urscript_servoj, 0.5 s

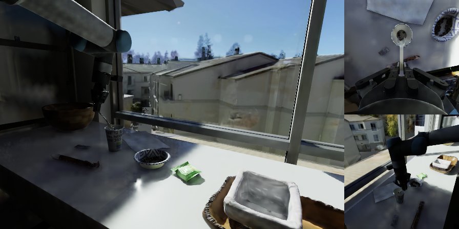R joints -172 -69 82 -91 -86 23, 551 236 219, -21 4 -98, -26 -97 1, 10. Camera 14 -456 380, 85 49 -22, 50 -86 2
servoj([-2.9948, -1.2110, 1.4371, -1.5926, -1.4940, 0.3998])
rq_move(226)

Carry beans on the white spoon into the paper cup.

servoj([-3.0389, -1.0674, 1.2040, -1.3112, -1.4250, 0.3321])
rq_move(254)
